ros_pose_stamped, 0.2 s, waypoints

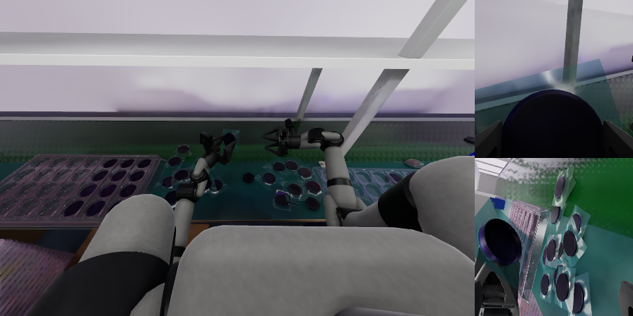R 530 -64 168, 27 93 -25, 23 -31 -92, 84. L 514 95 188, 77 -61 19, -62 -78 5, 61. Base. Camera 65 60 556, 69 0 -72, 1 -100 1
right_pose: {position: {x: 0.5304, y: -0.0639, z: 0.1681}, orientation: {x: -0.790, y: -0.010, z: -0.181, w: 0.586}}
right_gripper: {position: 0.0840}
left_pose: {position: {x: 0.5135, y: 0.0950, z: 0.1877}, orientation: {x: 0.605, y: -0.191, z: 0.724, w: 0.272}}
left_gripper: {position: 0.0606}
base: {forward: 0.0000, left: 0.0000, turn_left: 0.000}

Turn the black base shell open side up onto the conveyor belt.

right_pose: {position: {x: 0.5264, y: -0.0377, z: 0.1804}, orientation: {x: -0.744, y: -0.017, z: -0.150, w: 0.651}}
right_gripper: {position: 0.0860}
left_pose: {position: {x: 0.5092, y: 0.0881, z: 0.1983}, orientation: {x: 0.553, y: -0.204, z: 0.751, w: 0.297}}
left_gripper: {position: 0.0536}
base: {forward: -0.0002, left: 0.0000, turn_left: 0.000}
